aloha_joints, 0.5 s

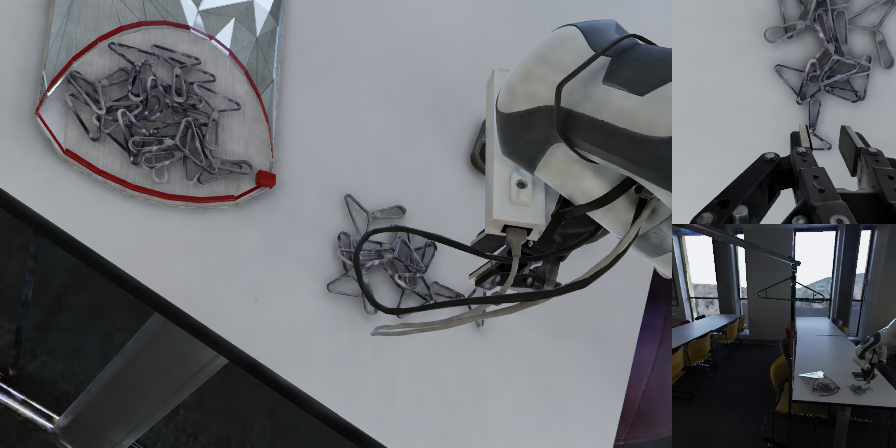R joints -16 40 -18 -99 16 138 69, 573 -359 75, 1 -3 -100, 94 -33 2, 29. Camera 302 210 696, 38 -52 -76, -22 -85 47
[-0.275, 0.697, -0.309, -1.724, 0.272, 2.405, 1.198, 0.33]

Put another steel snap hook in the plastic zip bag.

[-0.337, 0.734, -0.301, -1.656, 0.295, 2.350, 1.158, 0.32]
